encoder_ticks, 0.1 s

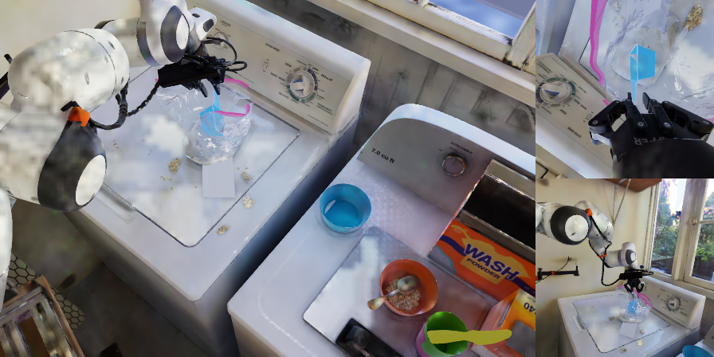R joints 24 41 14 -79 -27 127 -8, 662 398 108, 25 -8 -97, -80 55 -25, 31. Camera 293 -334 934, 33 43 -84, 80 -60 0
2321,2512,2202,1146,1746,3491,1952,31

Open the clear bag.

2314,2529,2201,1141,1741,3530,1948,32
